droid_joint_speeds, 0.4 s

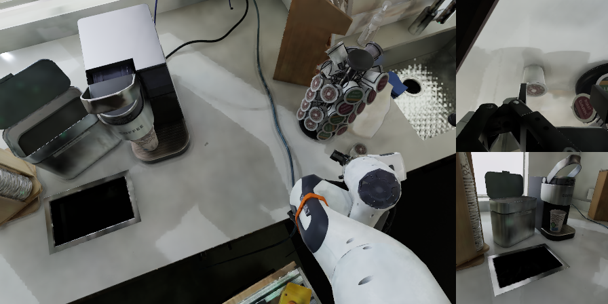R joints -56 0 -5 -148 -5 181 6, 280 -497 115, 25 -47 -85, 89 46 0, 70. Camera 226 -51 860, 32 -17 -93, -47 -88 0

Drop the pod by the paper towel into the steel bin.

[-0.10, 0.14, 0.08, 0.17, 0.11, -0.05, -0.09, 0.20]
